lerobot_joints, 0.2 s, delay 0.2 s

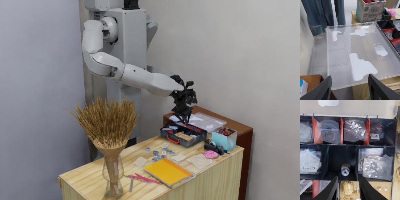R joints -76 -33 104 87 -34 -35 43, 572 2 117, -3 35 -94, 100 9 0, 28. L joints -36 11 4 -126 9 26 6, 410 249 123, 89 -13 -44, -14 -99 1, 51. Torso joints -85. Base. Camera 1761 -1299 884, -71 62 -34, 66 75 0
{"right_j1.pos": -75.8, "right_j2.pos": -33.0, "right_j3.pos": 103.6, "right_j4.pos": 87.1, "right_j5.pos": -34.3, "right_j6.pos": -34.5, "right_j7.pos": 43.1, "right_grip.pos": 31, "left_j1.pos": -35.9, "left_j2.pos": 10.7, "left_j3.pos": 4.1, "left_j4.pos": -126.1, "left_j5.pos": 8.8, "left_j6.pos": 26.3, "left_j7.pos": 5.8, "left_grip.pos": 56, "t1.pos": -84.7, "forward.pos": 0.0, "left.pos": 0.0, "turn_left.pos": 0.0}

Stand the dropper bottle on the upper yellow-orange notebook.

{"right_j1.pos": -71.1, "right_j2.pos": -33.3, "right_j3.pos": 98.0, "right_j4.pos": 86.0, "right_j5.pos": -28.3, "right_j6.pos": -35.2, "right_j7.pos": 45.8, "right_grip.pos": 31, "left_j1.pos": -35.9, "left_j2.pos": 10.7, "left_j3.pos": 4.1, "left_j4.pos": -126.1, "left_j5.pos": 8.8, "left_j6.pos": 26.3, "left_j7.pos": 5.8, "left_grip.pos": 56, "t1.pos": -84.7, "forward.pos": -0.1, "left.pos": -0.1, "turn_left.pos": 0.0}
